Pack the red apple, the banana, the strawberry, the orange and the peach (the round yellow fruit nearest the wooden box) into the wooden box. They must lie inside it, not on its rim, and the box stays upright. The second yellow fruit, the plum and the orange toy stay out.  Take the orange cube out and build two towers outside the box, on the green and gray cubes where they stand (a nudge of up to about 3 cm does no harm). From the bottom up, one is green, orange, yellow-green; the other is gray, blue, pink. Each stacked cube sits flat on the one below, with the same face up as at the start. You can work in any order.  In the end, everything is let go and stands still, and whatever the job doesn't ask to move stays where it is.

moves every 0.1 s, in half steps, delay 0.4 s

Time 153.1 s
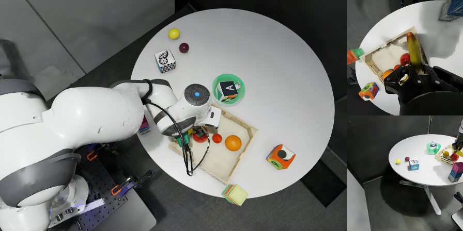C573 R519738310504600498451504587032e436597269

R550488442504556508490
R548512448504556508490
R547532453504556508490
R543558462504552508490
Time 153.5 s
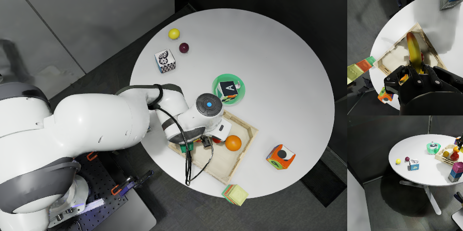C573 R527734300504600498475503597032e437597267

R539574471504548508490
R533570484505538506490
R529578493507530505490
R524578500507526505490
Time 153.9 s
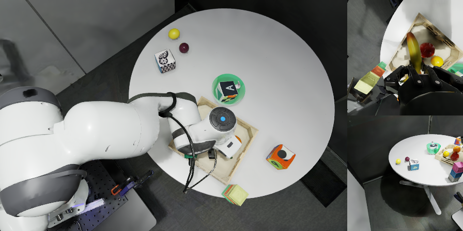C573 R535735290503600497503503600032e441600266

R518560505505518503490
R514556507505516503490
R512550511506514502490
R509540511508512503490
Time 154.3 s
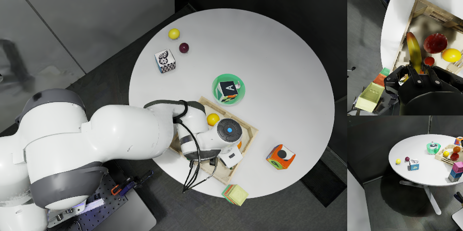C573 R539745285501600497521503598032e448606268

R506538512508508503490
R505532513508506503490
R504528515508504503490
R503520514508504503490
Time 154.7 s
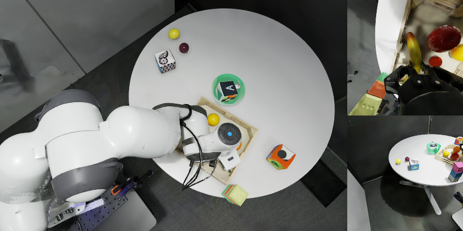C573 R541756284501600496529503596032e453613271

R501516516509504504490
R499516516509504504490
R499512516509502504490
R494508515508502503490
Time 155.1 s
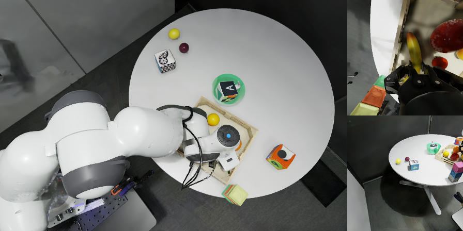C573 R542761283502600496531504595032e456616272

R488508514508502503490
R488508514508502503490
R488508514508502503490
R488508514508502503490
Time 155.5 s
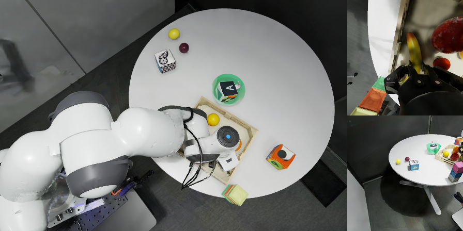C573 R542763283502600496531503595032e457617272

R488508514507502505490
R488508514507502505490
R488508514507500505490
R488508514507500505490
R488508514505500503490
R488506514505498503490
R488506514505498503490
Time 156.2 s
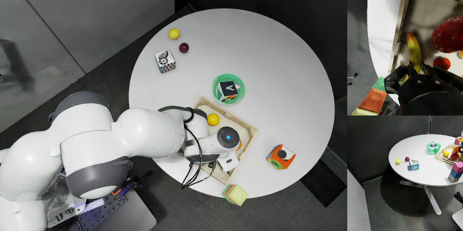C573 R542763283501600497532503595032e457617272

R488506514505498503490
R488506514505498503490
R488506514
R488506514
R488506514
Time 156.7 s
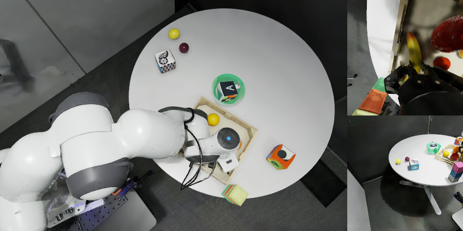C573 R542763283501600497533502594032e457617271

R488506514503498502524
R488506514503498502524
R488506514503498502524
R493502507503498502515
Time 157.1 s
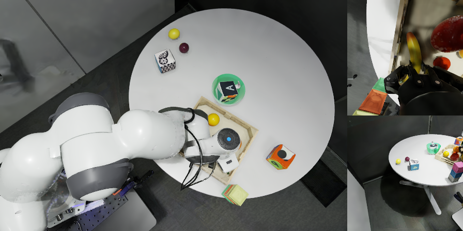C573 R542763283501600498533502594032e457617271

R499496497502498501505
R504490491
R504490491
R503490495
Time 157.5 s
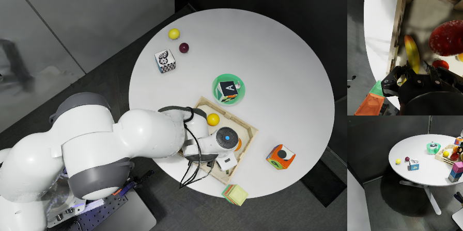C573 R540765286500600499533501594053e457618271

R503490499
R501490503
R499492504
R498496503
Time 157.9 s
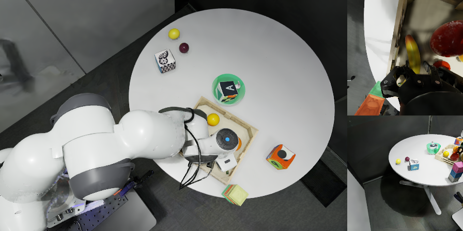C573 R540765285500600500532501595055e458618271

R494500501
R494502501
R486488493
R476476486
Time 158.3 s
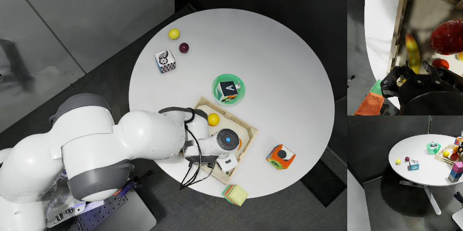C573 R541764285501600500532500595055e457618270

R479452485
R480434486
R486414488
R489402488
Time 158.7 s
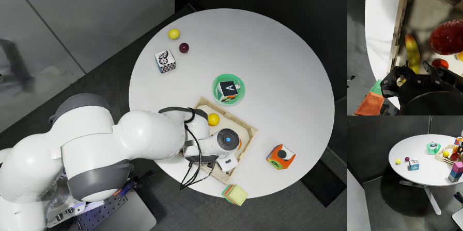C573 R541763285500600500532500595055e457617270

R489406488
R487416486
R486436485493498500500
R487452484493498500500
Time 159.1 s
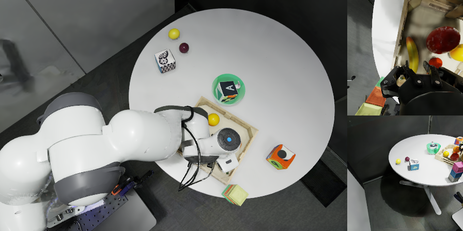C573 R540757285500600501532499595055e454613269

R490472483493500500500
R494488484493500500500
R494498484493500500500
R497502483493500500500
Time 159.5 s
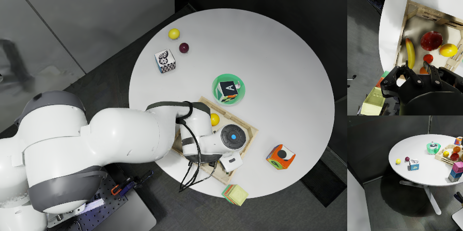C573 R539743285500600502532498595055e448605267

R499502484493500500500
R499500484494500498500
R501500488494502498500
R500500493
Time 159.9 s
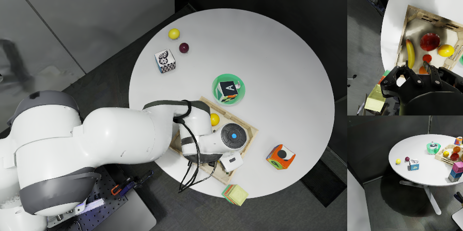C573 R539740285499600503532498595055e446603266

hold
hold
hold
hold
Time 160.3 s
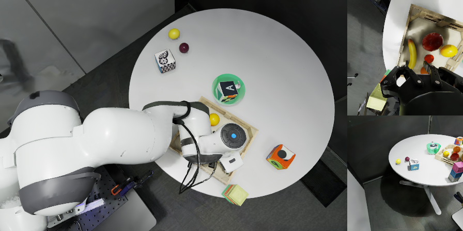C573 R538740283499600500531500595055e446603266

hold
hold
hold
hold
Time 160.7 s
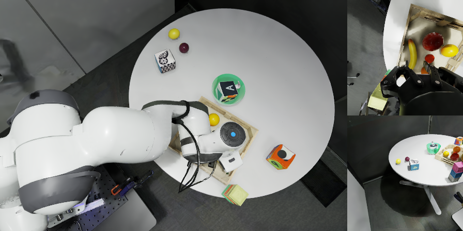C573 R538740283499600499532501595055e446603266

hold
hold
hold
hold
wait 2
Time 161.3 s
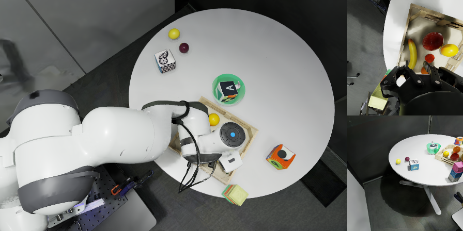C573 R538740283500600499532501595055e445603266

hold
hold
hold
hold
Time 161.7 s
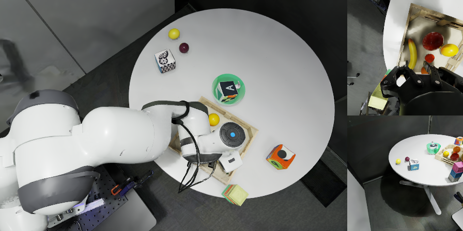C573 R538740283500600499532501595055e445603266

done
